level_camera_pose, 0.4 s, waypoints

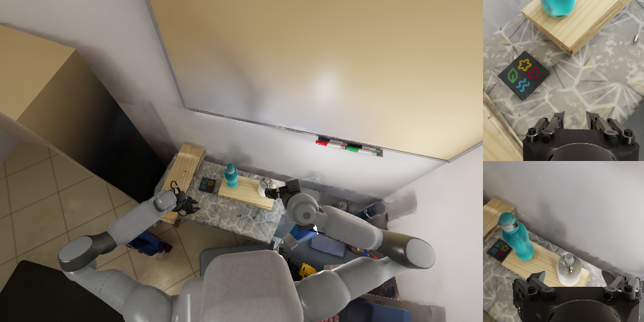R 135 984 353, -15 82 55, 96 0 26, 89. L -255 1268 344, 35 91 21, 47 2 -88, 35. Camera 1342, -1 90 43, 100 2 0
R534746338485582555596500526089 L436817336535591521547502412035

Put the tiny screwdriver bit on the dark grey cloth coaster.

L467820329537593507516501401030
